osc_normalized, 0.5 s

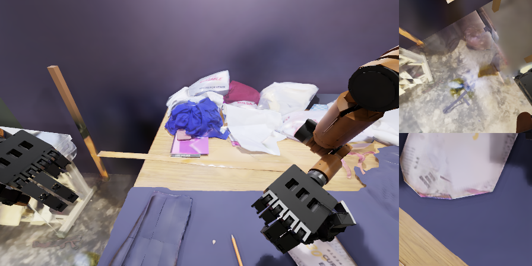R 292 -221 92, -3 4 -100, 3 -100 -4, 28, tips -95 -79 144, -89 -104 144, -65 -122 143, -37 -90 42, -19 -109 35. L 398 471 139, 2 11 -99, 22 -97 -11, 101, tips -97 62 158, -140 167 148, -116 190 146, -37 90 42, -18 109 35. Base. Camera 92 0 601, 80 -1 -60, -1 -100 0

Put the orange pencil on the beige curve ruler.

[0.080, 0.360, -0.005, 0.072, 0.038, 0.119, 0.63, 0.000, -0.007, -0.007, -0.001, -0.003, 0.006, 0.000, 0.000, 0.000, 0.000, 0.000, 0.000, 0.000, 0.000, 0.000, 0.000, 0.000, 0.000, 0.000, 0.000, 0.000, -0.33, 0.000, 0.000, 0.000, 0.000, 0.000, 0.000, 0.000, 0.000, 0.000, 0.000, 0.000, 0.000, 0.000, 0.000, 0.000, 0.000, 0.000, 0.001]
